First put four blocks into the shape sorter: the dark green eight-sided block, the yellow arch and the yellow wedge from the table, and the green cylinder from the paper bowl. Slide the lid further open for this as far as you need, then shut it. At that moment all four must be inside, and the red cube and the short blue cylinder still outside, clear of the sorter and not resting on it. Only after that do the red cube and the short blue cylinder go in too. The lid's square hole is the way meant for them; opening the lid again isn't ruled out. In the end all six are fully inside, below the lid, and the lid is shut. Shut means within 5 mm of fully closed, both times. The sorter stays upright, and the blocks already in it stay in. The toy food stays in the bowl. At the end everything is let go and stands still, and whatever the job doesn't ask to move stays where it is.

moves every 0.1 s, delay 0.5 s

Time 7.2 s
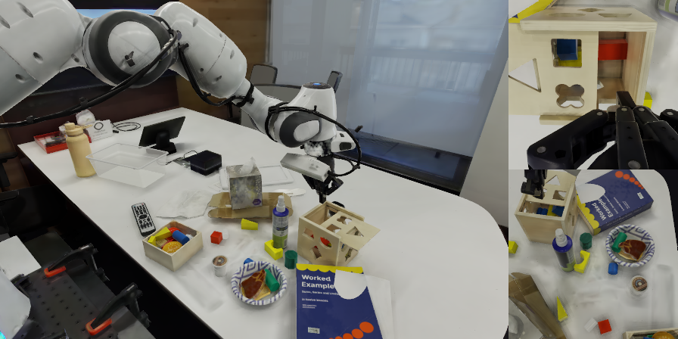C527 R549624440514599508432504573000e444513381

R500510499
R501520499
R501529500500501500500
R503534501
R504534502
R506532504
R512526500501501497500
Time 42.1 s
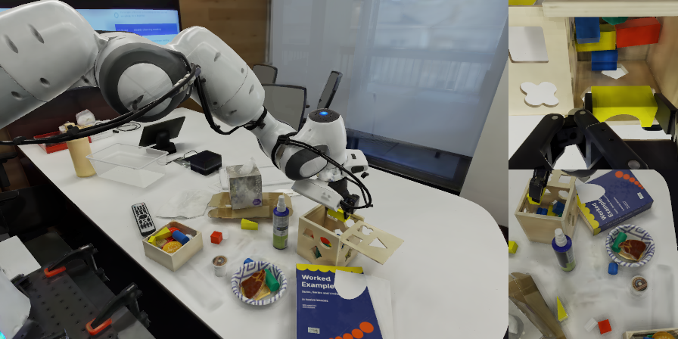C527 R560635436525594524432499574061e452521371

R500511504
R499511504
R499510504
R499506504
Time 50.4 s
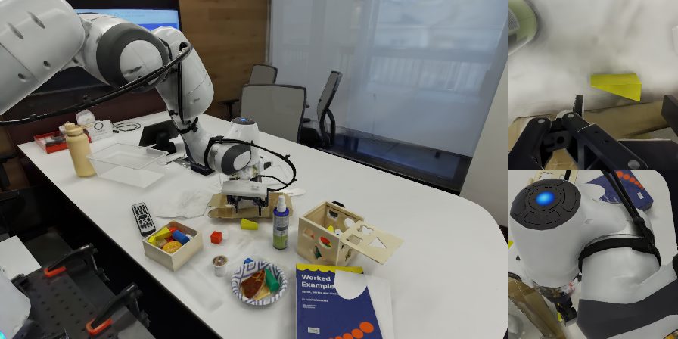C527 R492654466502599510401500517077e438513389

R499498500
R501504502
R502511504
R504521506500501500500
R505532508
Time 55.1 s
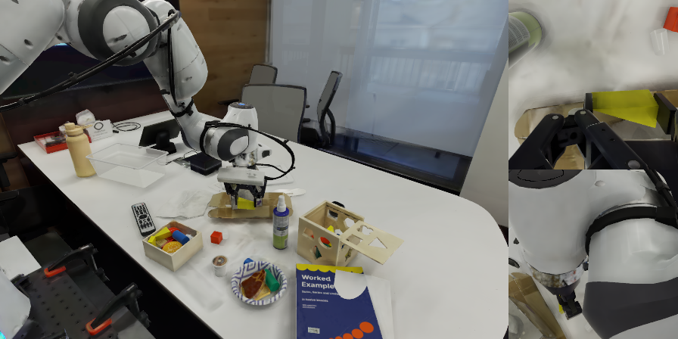C527 R490641463501600509402499519060e436502386

R502502501
R502502501
R502502501
R502502501
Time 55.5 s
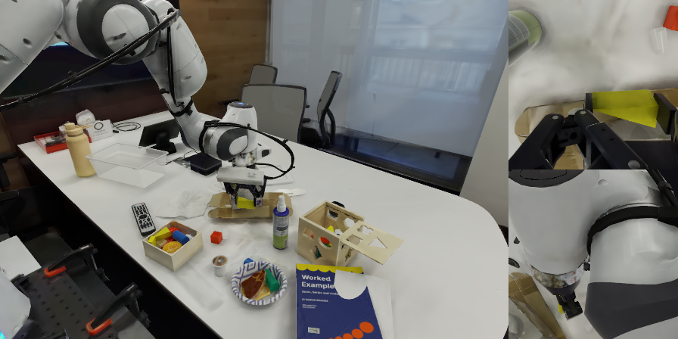C527 R490641464501599510402499519060e436502386

R506493499500497499490
R510483497499494498490
R517462493499489497490
R523443490498485496490
R527429484496482495490
R528423479495480495490
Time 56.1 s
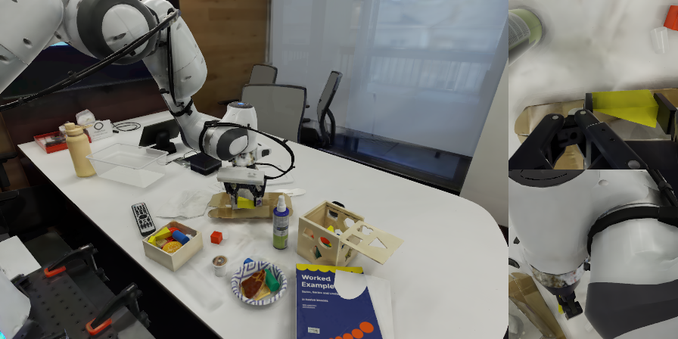C527 R491641464501599510402499518060e436501385

R534429473494478495490
R540437468494477495490
R541457467494479496490
R541473470495481497490
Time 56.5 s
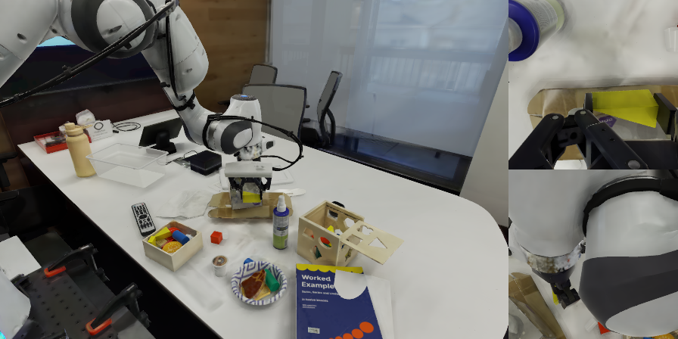C527 R498631463505599512400505505060e436497382

R539485474495483498490
R528492483496488499490
R529498486496489499490
R532502488496488499490
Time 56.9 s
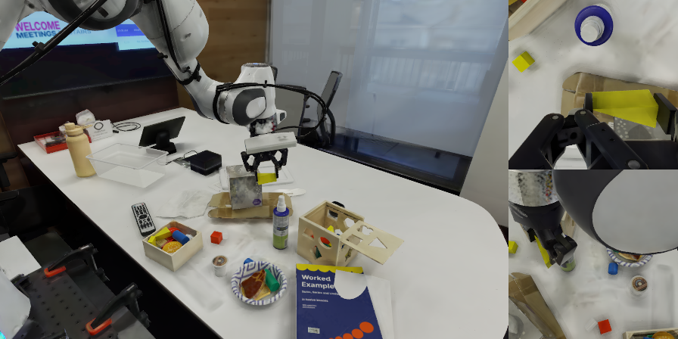C527 R511611456510599510402512483060e435489375

R538505486496487498490
R533505488497490499490
R536506487497491499490
R538506487497490499490
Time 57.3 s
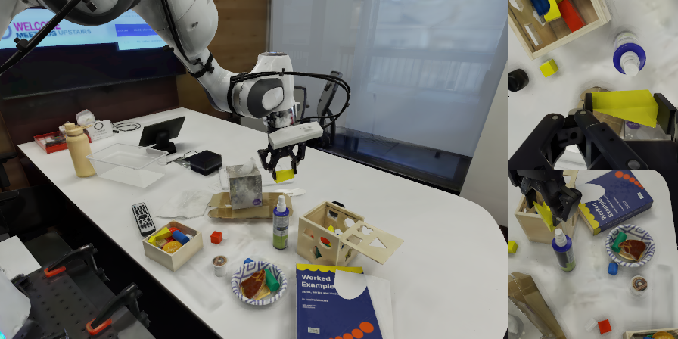C527 R522607448513599509406515468060e438488370

R542505485497488499490
R534504489498491500490
R536505488498491499490
R538505488497490499490
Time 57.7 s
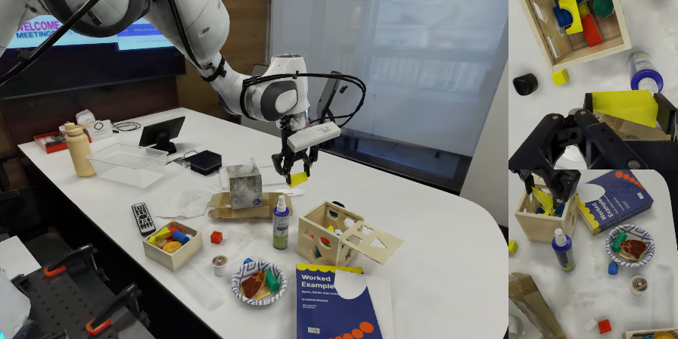C527 R532608443515598509411517458060e442492368

R539506487497489499490
R539506487497489499490
R539506487498490499490
R537510488498490499490
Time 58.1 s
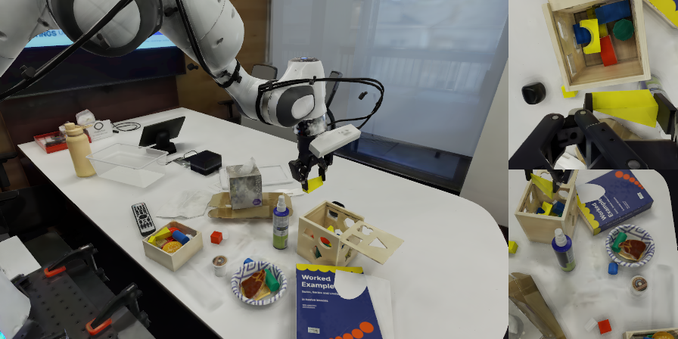C527 R543610437517598509416519448060e446498366

R535514489498491499490
R525527494498494500490
R516538499498497501490
R508533503
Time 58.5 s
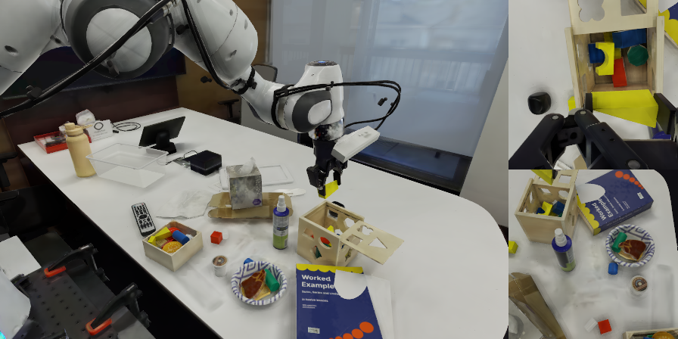C527 R553611433518598509423520440060e449503365

R505537504
R504535505
R504529506
R505527506
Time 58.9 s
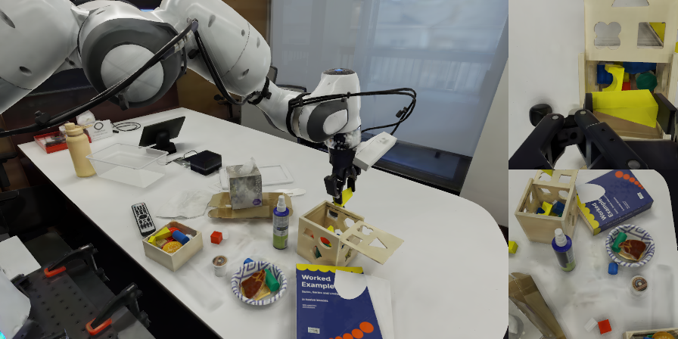C527 R562617428520598510428521433060e453513364

R506523505
R507521505
R507518504
R507515504
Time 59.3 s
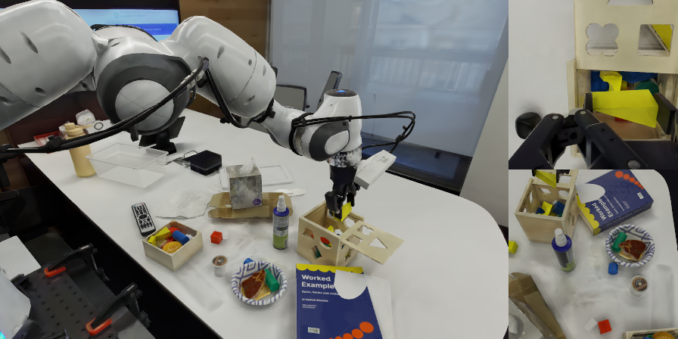C527 R562628427517598509428519433060e455521365

R506510504
R506508504
R505507503
R504508503
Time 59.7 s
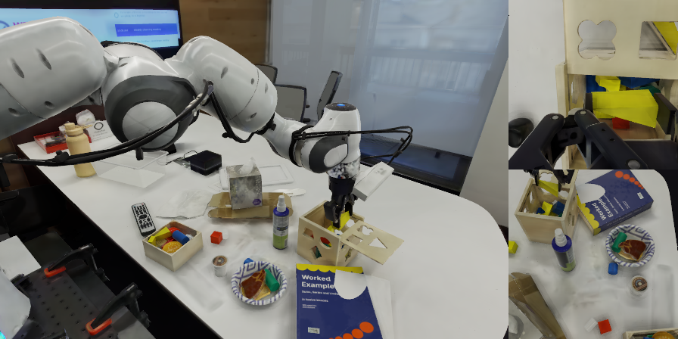C527 R562635427517598509428518433060e456527365

R504509502
R504509502
R504507502
R505504502
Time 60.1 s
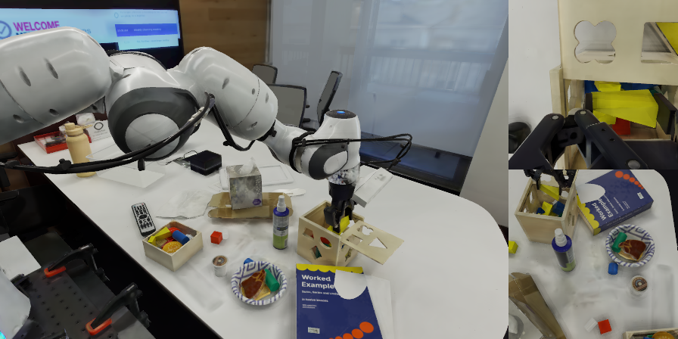C527 R562638427517598510428519433060e456530365

R505501503
R505500503
R504500503499499498514
R504501503499499498507
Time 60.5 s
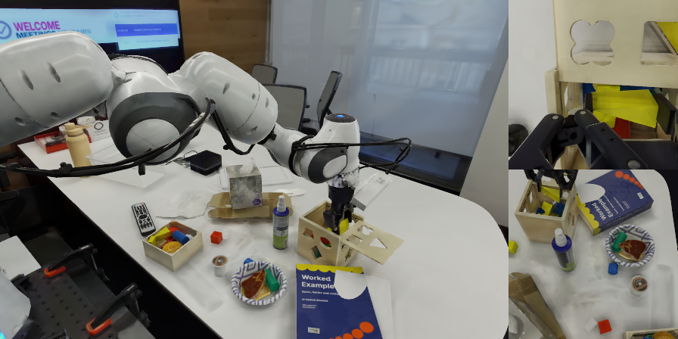C527 R562640427517598510428519433060e456531366

R503501503499500498507
R502501502
hold
hold
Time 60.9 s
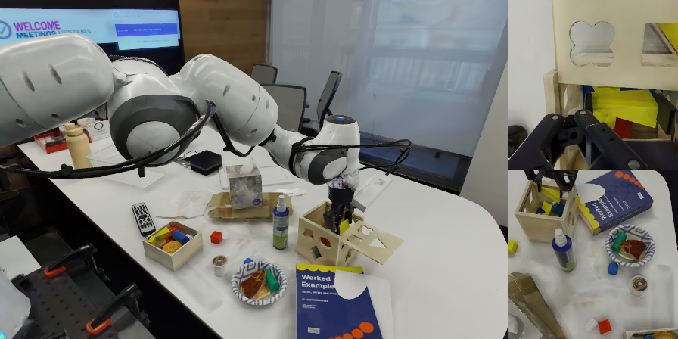C527 R562640427517598510428519433060e456532366

hold
hold
hold
hold
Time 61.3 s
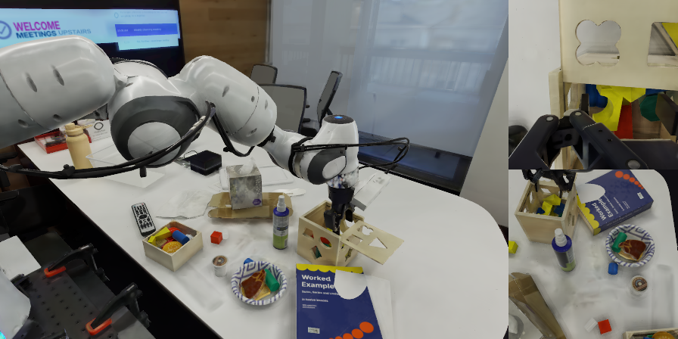C527 R563641428518598509429520432067e456533366

hold
hold
hold
hold
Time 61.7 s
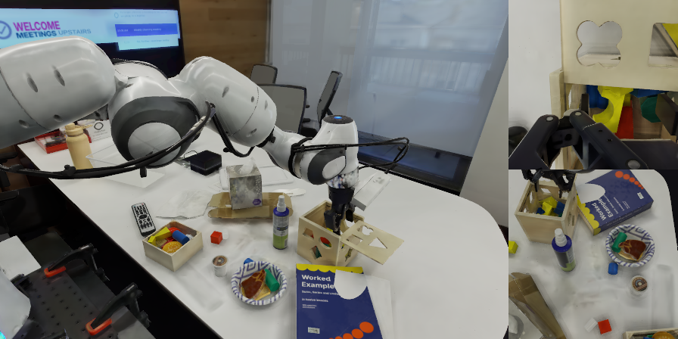C527 R563641428519598509429520432067e456533367

hold
R499489500
R499478500
R494465497500502501506
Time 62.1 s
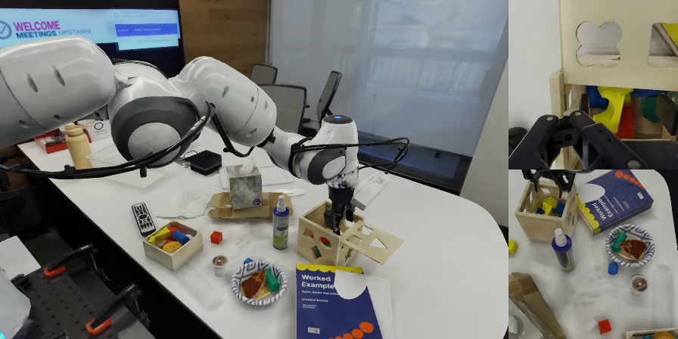C527 R563641428519598509429520433067e455532367

R487454494500505502506
R478462489500513504500
R470474484500519505500
R464489480501524506500
R460499478501526506500
R458504478501527506500
R457503480502528506500
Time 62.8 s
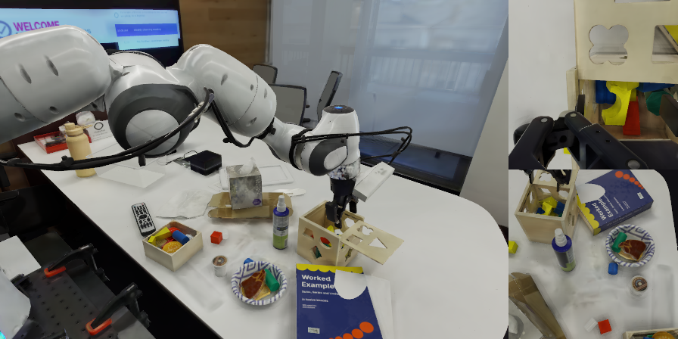C527 R564631429521597509425522437073e455526366

R456501481502528506500
R457499481502528505500
R457498481502528505500
R458498481502528505500
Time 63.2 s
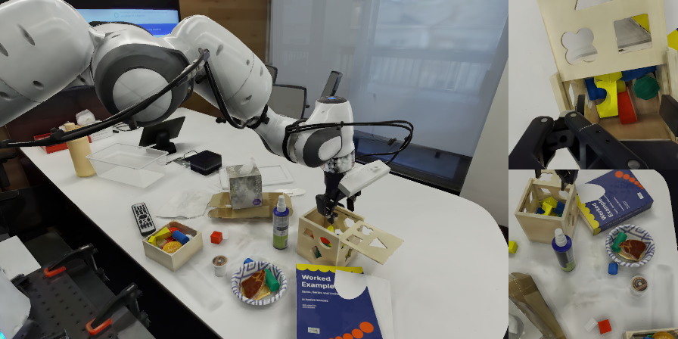C527 R558630425519598506413520455073e454517365

R458498481502529505500
R458498481502529505500
R458498482502529505500
R458498482502528505500
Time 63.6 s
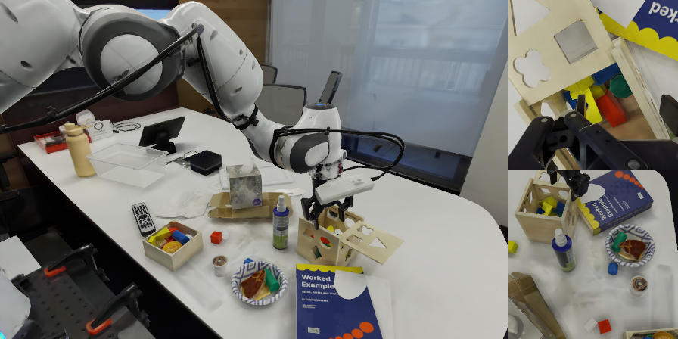C527 R549633421517599503403517481073e451510366

R459498482502528505500
R459499482502528505500
R459499483502528505500
R459499483503529505500
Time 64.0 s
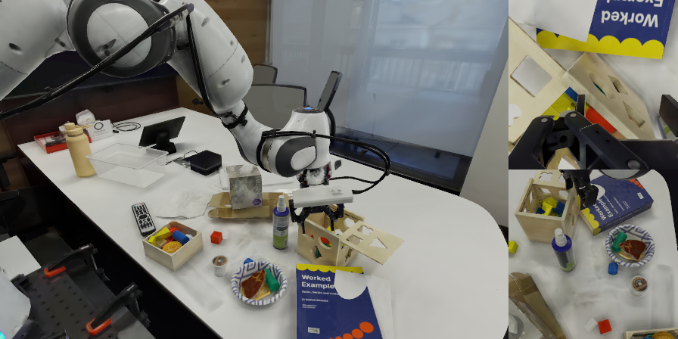C527 R539636416513599500402513514073e448503368

R459499484503529504500
R460498483502529504500
R460499484502528504500
R461499485502528505500
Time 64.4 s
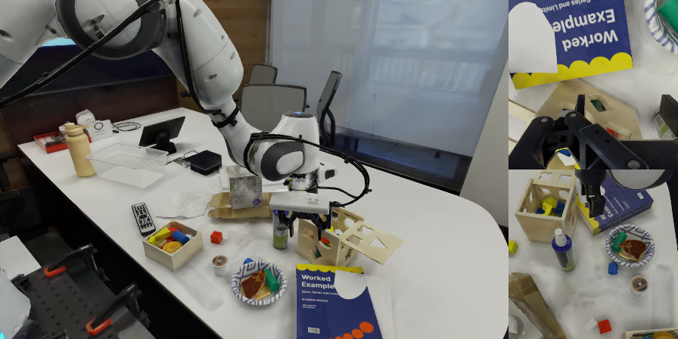C527 R530638412509600498409509541073e445499370

R463501486502528505500
R466503486502528504500
R470507488502523503500
R473510490502518503500
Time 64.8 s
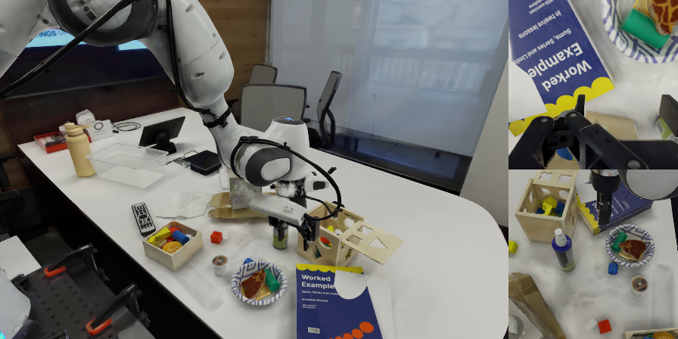C527 R521640408506600498424506565073e443495371

R476510492502513502500
R480509494501510502500
R485509497501506502500
R488509499501504502500
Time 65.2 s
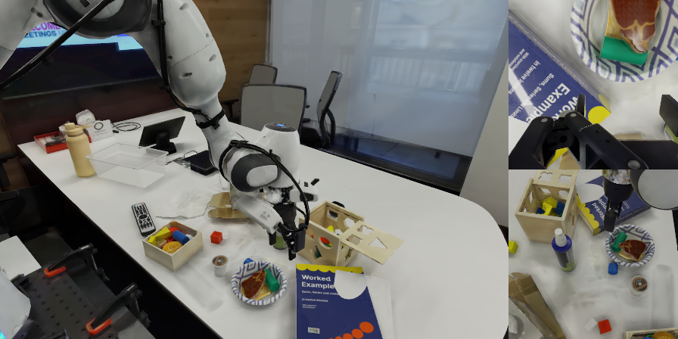C527 R515643405502600498442503582073e441494372

R491509500
R492510501
R492511501
R493510502
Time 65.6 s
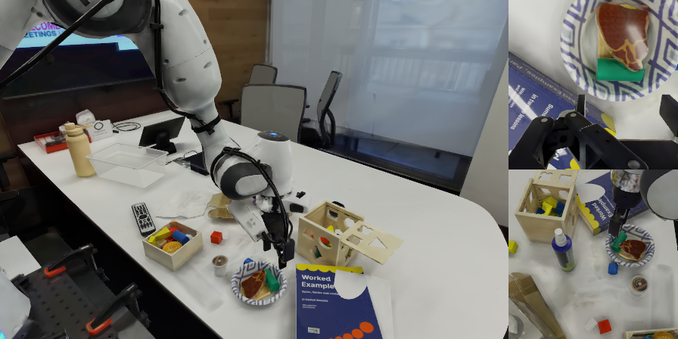C527 R509647402501600499454501589073e441494372

R493507503
R494504504
R495502504
R495501504
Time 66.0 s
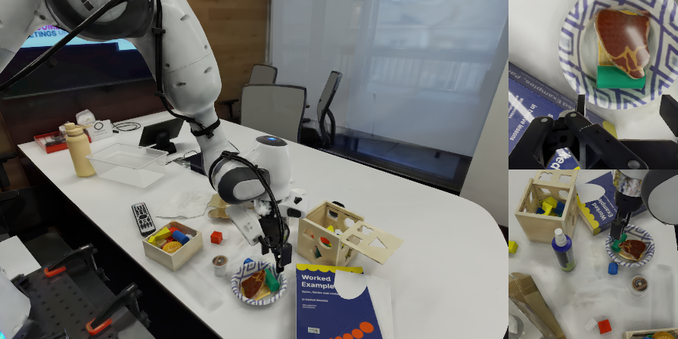C527 R508649401500600499455501589073e441495372

R495501504
R496501504
R497501502
R498500500
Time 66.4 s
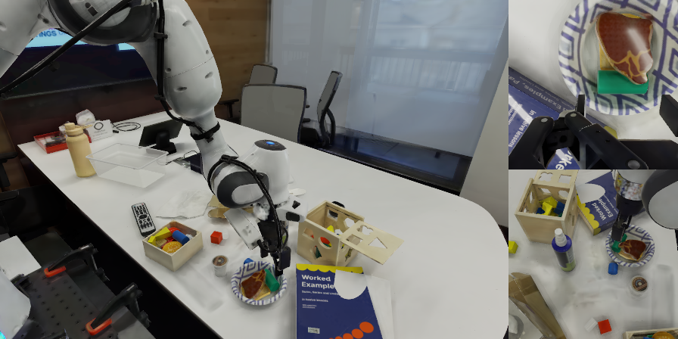C527 R508651401500600499455501589073e442496373

hold
hold
hold
hold
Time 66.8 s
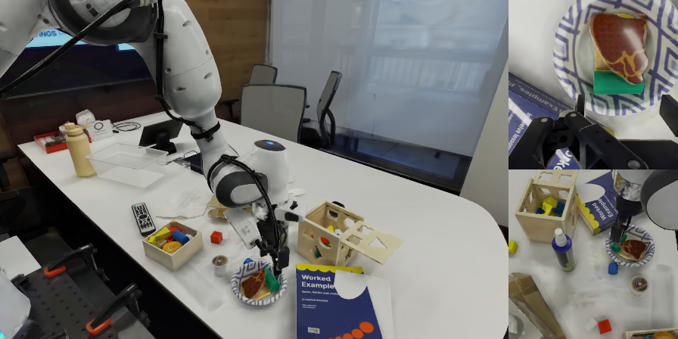C527 R507651402500600500457500590073e442496373

R500507500
R501514501
R502524502
R505532503
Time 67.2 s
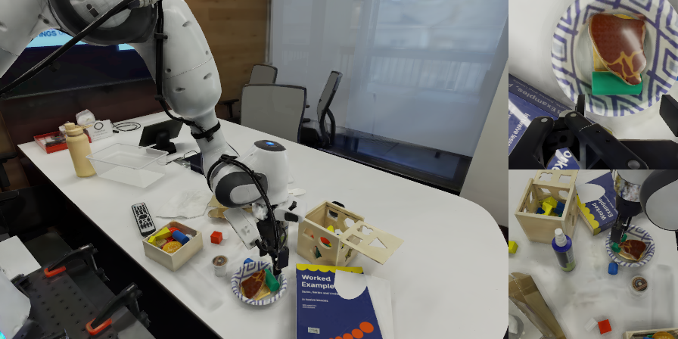C527 R507651402500600500456500590073e442496373

R506532504
R505530504
R504524503
R504519503
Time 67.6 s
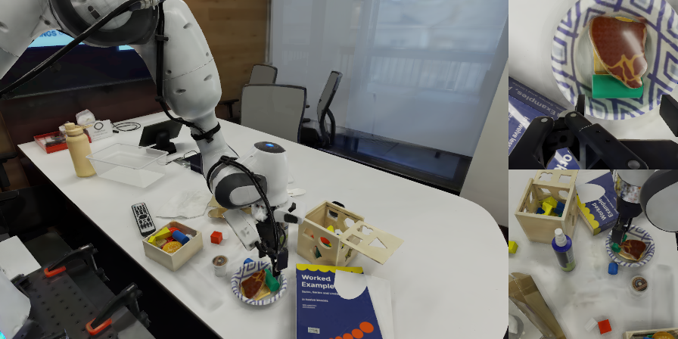C527 R506652402499600500456500590073e442497373

R505512503
R505506503
R506503504
R506501504
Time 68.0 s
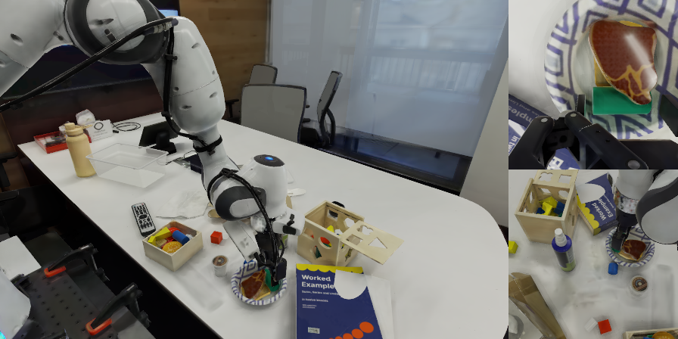C527 R505661401498600499455500590073e444503375

R505501503
R505501503
R504502502
R503502501
